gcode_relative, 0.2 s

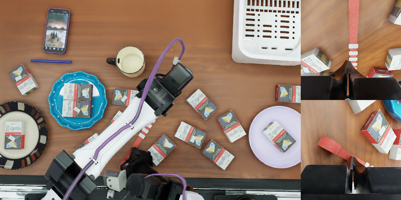R 172 55 18, 38 64 -67, 86 1 50, 0. L 321 -25 45, 11 -9 -99, -56 -83 1, 0. Camera 278 -22 844, 8 2 -100, 0 -100 -2

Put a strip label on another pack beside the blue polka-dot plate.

T1 G91 G1 X0.0 Y0.0 Z0.0 A0.0 B0.0 C0.0 S0.6
T2 G91 G1 X0.2 Y-2.7 Z-4.2 A0.2 B0.1 C-0.1 S0.0
